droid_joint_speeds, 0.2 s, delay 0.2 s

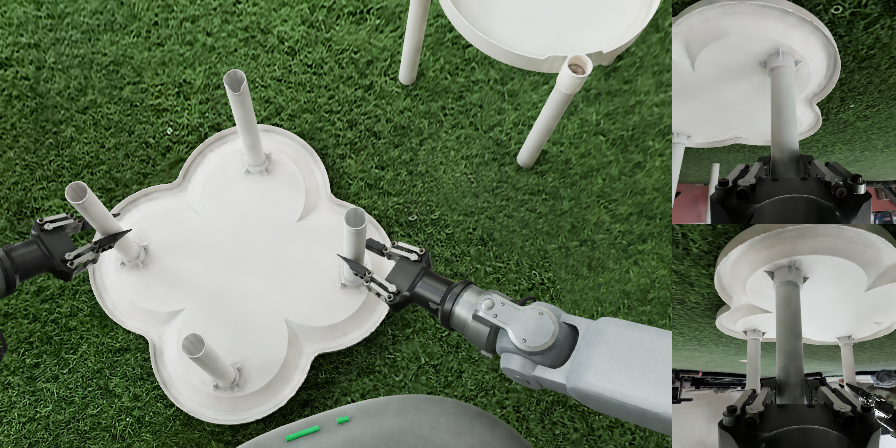R joints -52 42 -33 86 -143 -20 -5, 423 -95 155, 70 60 -38, -65 76 1, 28. L joints 11 -48 66 -42 119 27 -45, 547 213 150, 32 -78 -54, 92 39 0, 28. Camera 119 8 1248, 30 -8 -95, -26 -96 0

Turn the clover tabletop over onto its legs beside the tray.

[0.41, -0.15, 0.16, 0.01, 0.70, 0.45, 0.79, 1.00, -0.08, 0.30, -0.12, -0.41, -0.36, -0.40, -0.11, 1.00]
